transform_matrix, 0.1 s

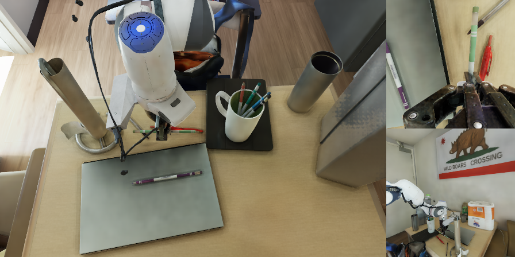R 705 -76 61, -1 1 -100, -100 7 1, 7. Camera 1013 -17 667, -45 2 -89, 6 100 -1
matrix: -0.065 -0.998 -0.009 0.705 -0.998 0.065 0.009 -0.076 -0.009 0.010 -1.000 0.061; gripper: 0.007

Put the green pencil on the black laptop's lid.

matrix: -0.039 -0.999 0.015 0.722 -0.999 0.039 0.009 -0.076 -0.009 -0.014 -1.000 0.058; gripper: 0.000
